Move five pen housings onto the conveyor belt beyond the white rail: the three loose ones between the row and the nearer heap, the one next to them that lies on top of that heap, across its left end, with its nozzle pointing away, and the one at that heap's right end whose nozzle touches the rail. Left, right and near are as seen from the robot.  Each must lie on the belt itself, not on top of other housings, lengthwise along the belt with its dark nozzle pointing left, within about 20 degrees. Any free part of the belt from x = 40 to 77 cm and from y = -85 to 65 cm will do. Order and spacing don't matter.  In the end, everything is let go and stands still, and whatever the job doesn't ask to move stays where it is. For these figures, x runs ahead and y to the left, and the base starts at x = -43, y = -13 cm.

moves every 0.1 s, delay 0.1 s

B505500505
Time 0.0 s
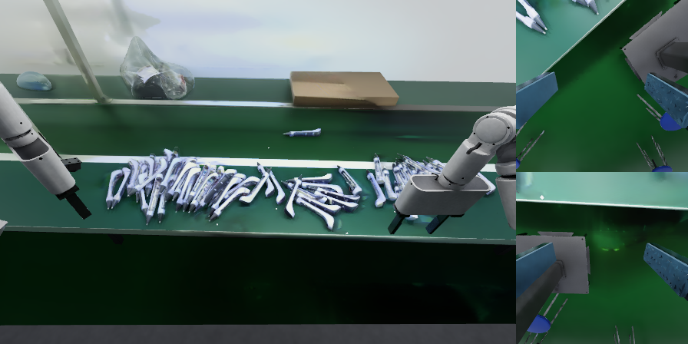C546 R602647334500600497600500502094e634607294 L392622337503600494578494437094e359586302 E500547

R499498502 B510501507
R499498502 B514501509
B517501510
B518502511
B518502511
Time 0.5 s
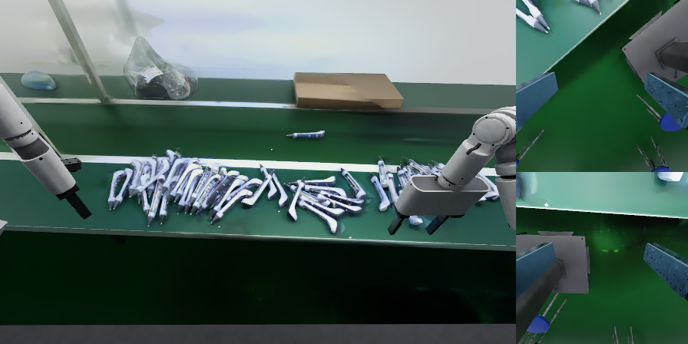C546 R602649339500600497600500503094e635609298 L393624339503600494579494438094e359588304 E500547

B519502511
B519502511
B519502511
B518502511
B518502511
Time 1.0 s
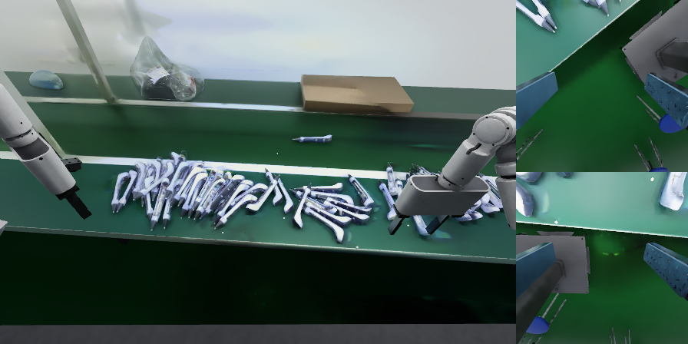C546 R599643337500600497600500501094e631604295 L389618340503600494578494437094e356582305 E500547

B518502511
B518502511
B519502511
B519502510
B519502510
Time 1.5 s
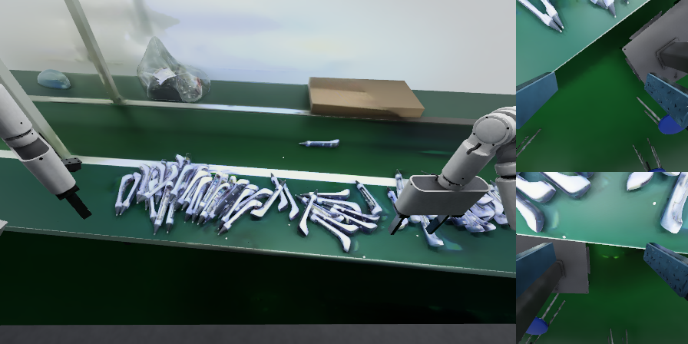C546 R601645336500600497600500503094e633606295 L391620336503600494579494438094e358584301 E500547

B518502511
B518502511
B518502511
B518502511
B518502511
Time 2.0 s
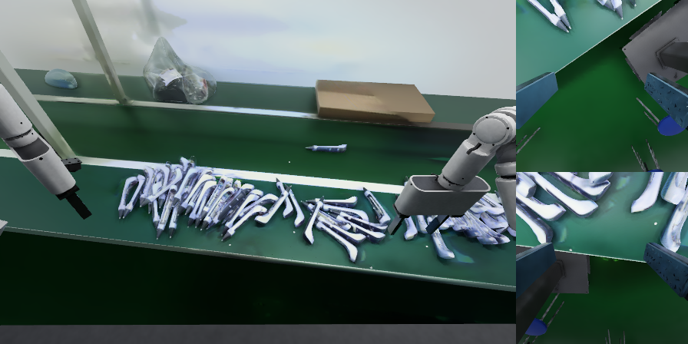C546 R603644336500600497600500502094e635605295 L393620338503600494578494438094e359583303 E500547

B518502511
B518502511
B519502511
B519502510
B519502511
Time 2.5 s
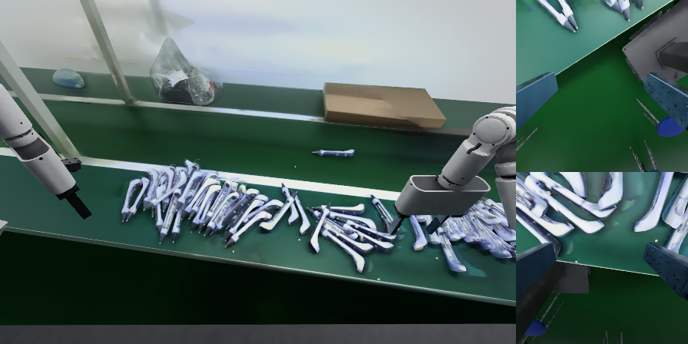C546 R601644336500600497600500502094e633604295 L391619339503600494578494438094e357583304 E500547

B518502511
B518502511
B518502511
B518502511
B519502511
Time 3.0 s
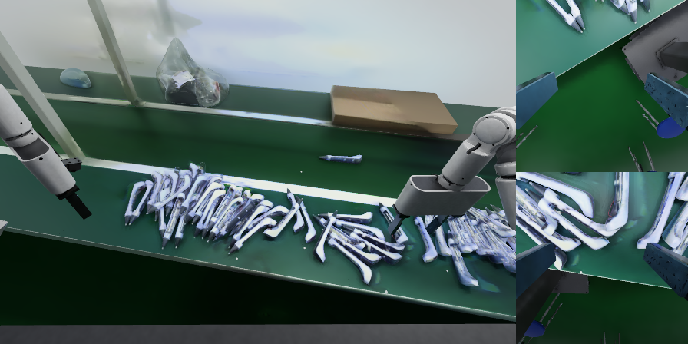C546 R603647336500600497600500502094e635607295 L393622337503600494578494438094e359586302 E500547

B519501511
B519501511
B518502511
B518502511
B518502510
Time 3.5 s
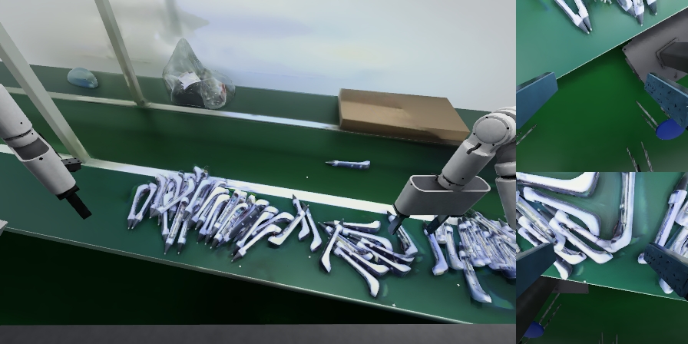C546 R600645337500600497600500501094e632606295 L390620340503600494578494437094e357584305 E500547

B518502511
B519502511
B519502511
B519502511
B518502511
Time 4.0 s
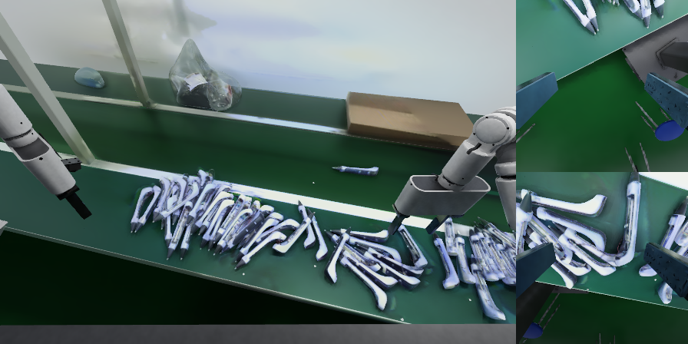C546 R601646335500600497600500501094e632606293 L391621338503600494578494437094e357585304 E500547

B518502511
B518501510
B518501511
B519501511
B519502511
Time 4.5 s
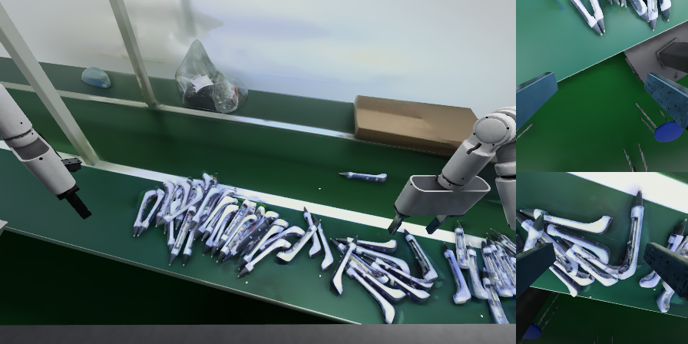C547 R603647335500600497600500503094e635607294 L393622334503600494579494439094e360586299 E500547

B519502511
B519502511
B518502511
B518502511
B518502511
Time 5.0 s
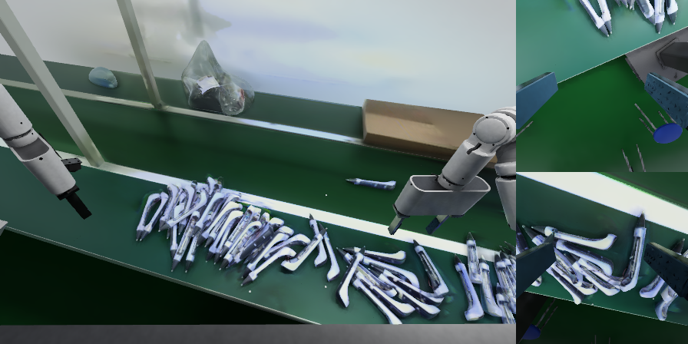C546 R600645336500600497600500500094e631606294 L390621341503600494577494437094e356584307 E500547

B518502511
B519502510
B519502510
B519502511
B519501511
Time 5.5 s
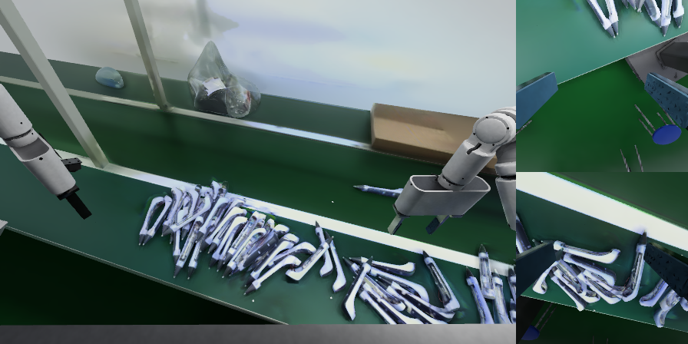C546 R596644337500600497600500502094e628604296 L386619339503600494578494438094e352583305 E500547

B518501511
B518501511
B518502511
B518502511
B514502508
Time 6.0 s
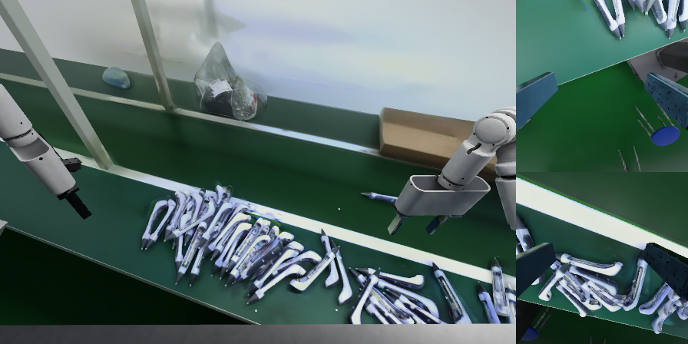C546 R602647337500600497600500502094e634607295 L392622338503600494578494438094e359586303 E500547

B509501505
hold
hold
hold
hold
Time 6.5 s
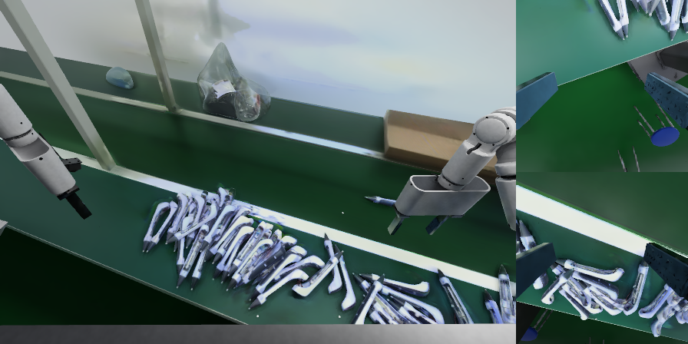C546 R602644335500600497600500501094e633604293 L392619338503600494578494437094e358583303 E500547

hold
R499500500e500500500
R496501500500502500500e498500501
R491503499500504500500e496500502
R486504498499504499500e493500503
R482505498499506499500e490500505
R477505498500507499500e489501505
R475506497500508499500e487501505
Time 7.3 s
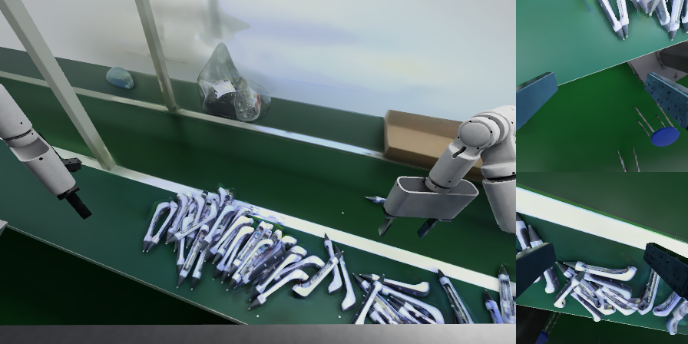C546 R593646333501600496600499491094e629604295 L392619338503600494578494437094e358583303 E500547

R472506496500509499500e486500506
R470507495500510498500e485500506
R469507494500510498500e483499507
R468507492501510498500e483499506
R468507491501511498500e483499506
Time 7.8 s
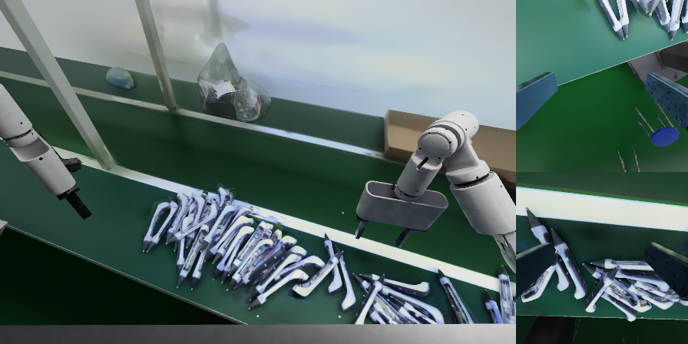C546 R579650331503600496596496472094e622605298 L392619338503600494578494437094e358583303 E500547

R469507491502512498500e482498507
R469506490502512497500e482497507
R470506489502511497500e481496507
R471506489504511498500e482497506
R473506489504511498500e483496505
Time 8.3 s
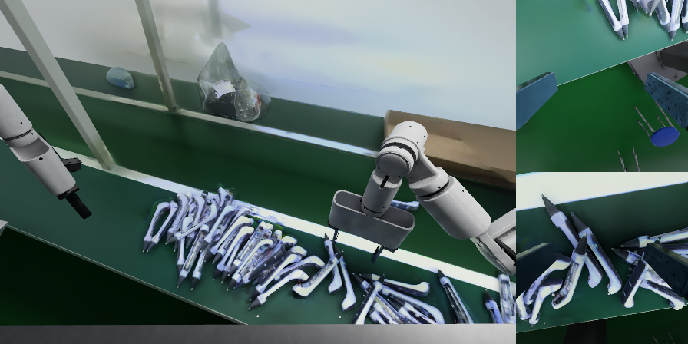C546 R563654325507600498586493449094e613603301 L392619338503600494578494437094e358583303 E500547

R476505489504510498500e483495506
R478504489504509498500e483495505
R480505489504509498500e484495504
R483505490504509498500e486495504
R485504492504508499500e487496503
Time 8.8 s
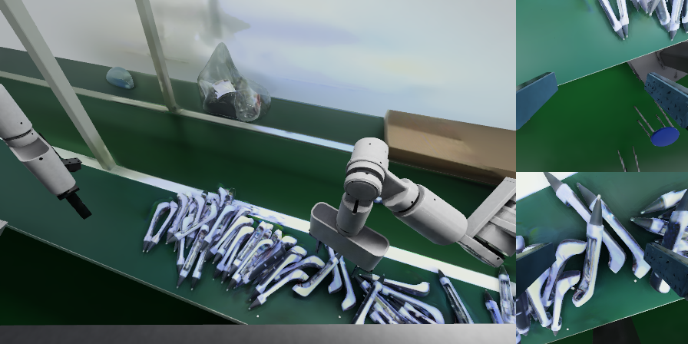C546 R551657319511599504573495432094e604601303 L392619338503600494578494437094e358583303 E500547

R487503493504506499500e489496503
R490503494503505499500e491496503
R492502495503504500500e493497502
R495501496502503500500e496498501
R497500498e497499501
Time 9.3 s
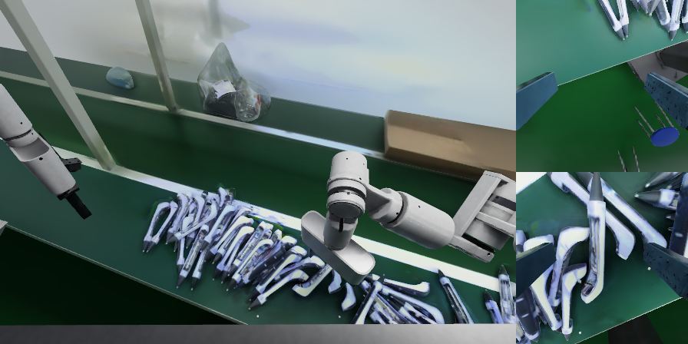C546 R545658316514599509565498424094e599600305 L392619338503600494578494437094e358583303 E500547

Re498499500
hold
hold
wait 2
R499503500501501500460
R498506500501500500460
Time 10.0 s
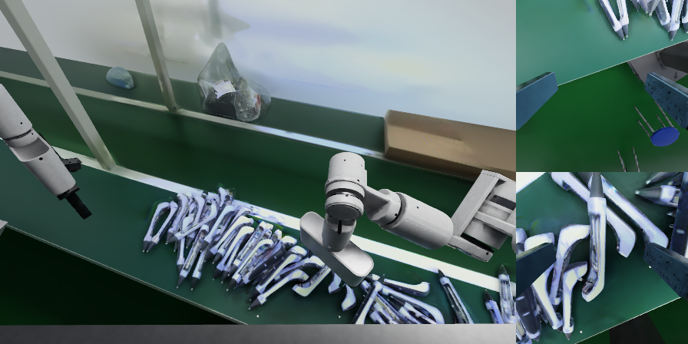C546 R545659316514599510564498423089e599600305 L392619338503600494578494437094e358583303 E500547

R497506499500500500460
R497506499500500500466
R497509499500499500479
R496512499500500500492
R496510499
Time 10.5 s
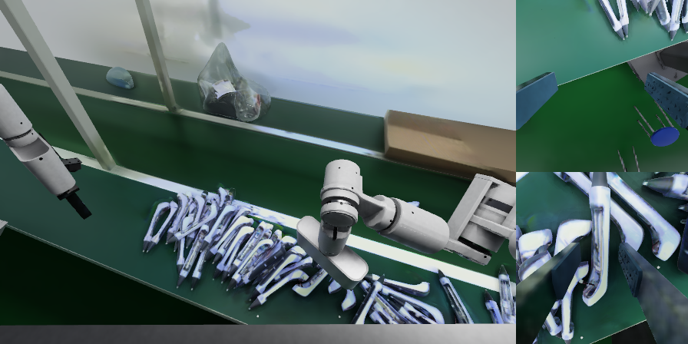C546 R543663315514599510564499423039e598601304 L392619338503600494578494437094e358583303 E500547

R498507500
R499507500
R499507500
R500507500
R500507500
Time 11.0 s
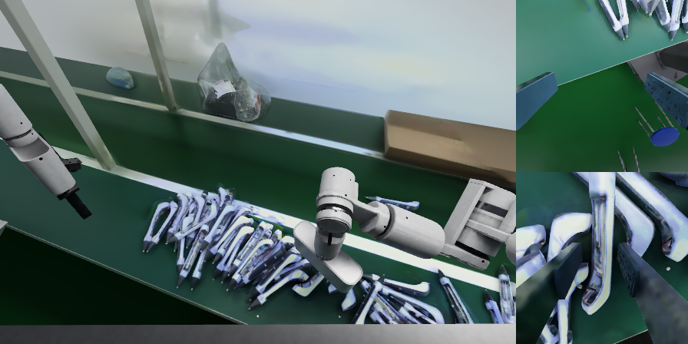C546 R542667315513599510564499423037e598603302 L392619338503600494578494437094e358583303 E500547

R500507500
R500507500
R500507499
R500507500e502499501
R500508500e502499501
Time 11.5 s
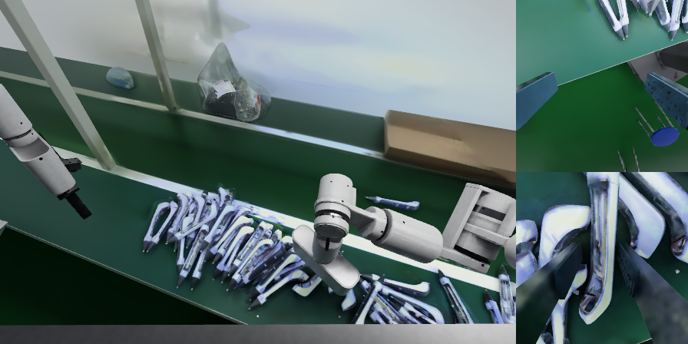C546 R542672315513599510565499424037e598604301 L392619338503600494578494437094e358583303 E500547

R500504500500499500463
R500500500500499500463
R500500500500500500475
R500500500500500500476
R500500500500500500476
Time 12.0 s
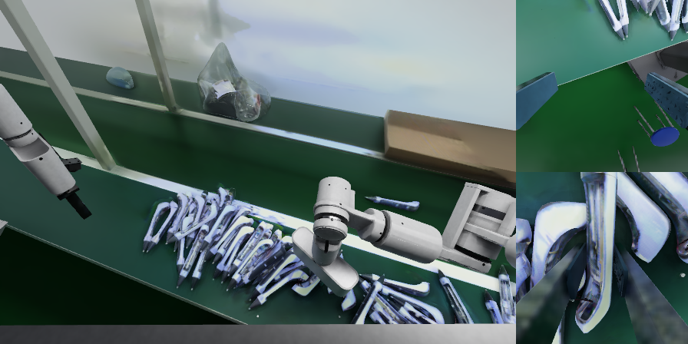C546 R542673315513599511565499424025e598604302 L392619338503600494578494437094e358583303 E500547

R500500500500500500476
R500494500
R500488500
R500486500
R500486500
R500486500
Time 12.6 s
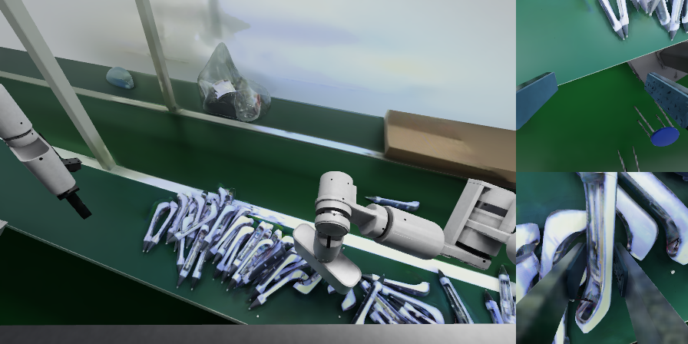C546 R542668315514599510565499424025e598603303 L392619338503600494578494437094e358583303 E500547

R500486500
R500486500
R500486500
R500492501
R500498501
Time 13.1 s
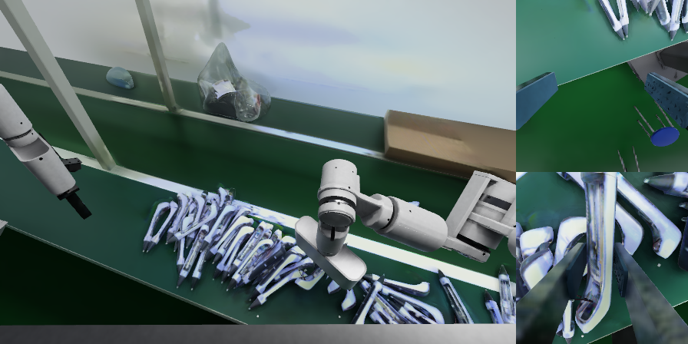C546 R542661315514599510565499424025e597599305 L392619338503600494578494437094e358583303 E500547

hold
hold
R502500505500497499490
R503500511500494499490
R504500513499493499490
R505500513499493499490
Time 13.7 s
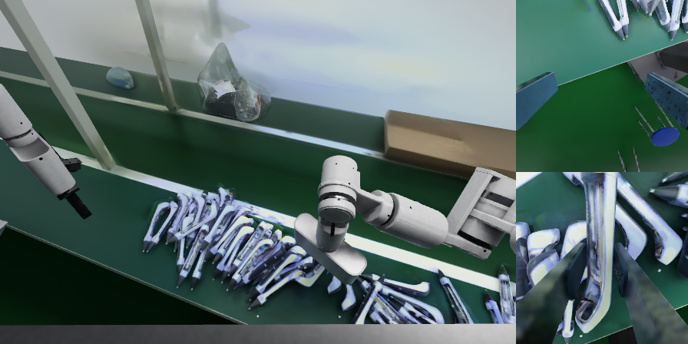C546 R543661319514598511571498429025e598598306 L392619338503600494578494437094e358583303 E500547

R504499513500491499490
R504499514499487498490
R505500514499486498490
R505500513499487498490
R504499513499487498490
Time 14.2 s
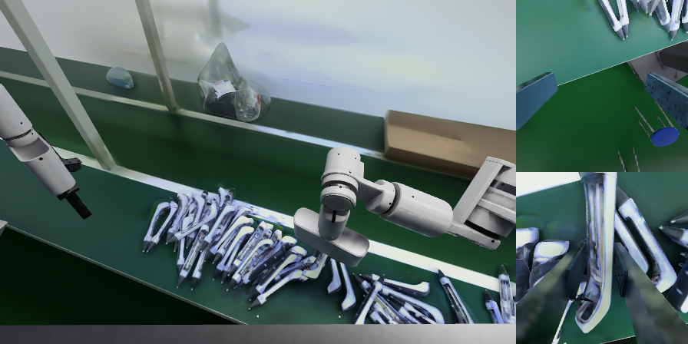C546 R545661326514598512585494448025e601593308 L392619338503600494578494437094e358583303 E500547

R504499513499486498490
R505500514499486498490
R504500514499487498490
R504500513499487498490
R504499513499486498490
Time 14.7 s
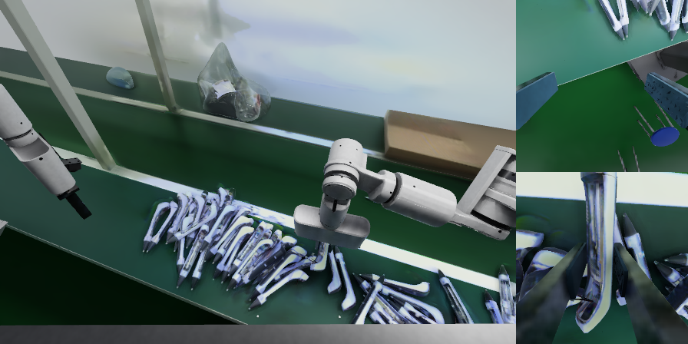C546 R547661332514598514595490471025e603589310 L392619338503600494578494437094e358583303 E500547

R505499514499486498490
R505500513499486498490
R504500513499487498490
R504499513499487498490
R504499513499486498490
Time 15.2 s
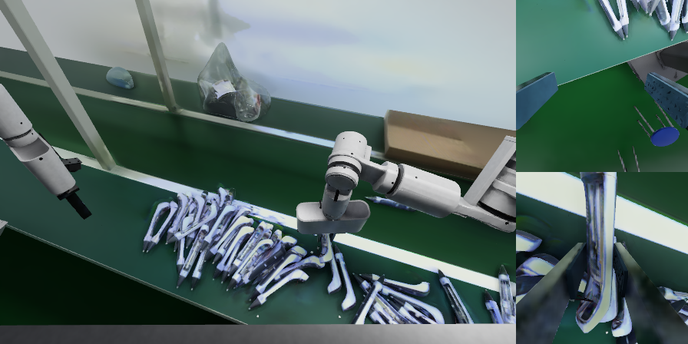C546 R549661340514598516599485501025e605585312 L392619338503600494578494437094e358583303 E500547

R505500514499486498490
R505500513499487498490
R504500513499487498490
R504499513499486498490
R504499513499486498490
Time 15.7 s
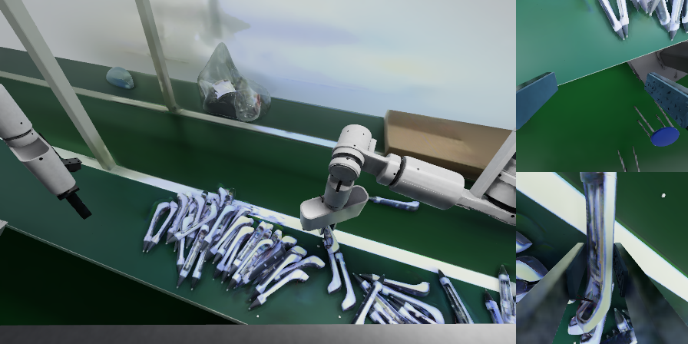C546 R552661347513598518594482529025e607582313 L392619338503600494578494437094e358583303 E500547

R504500513499487498490
R504500513499487498490
R504500514499486498490
R504500514499486498490
R504500513499487498490
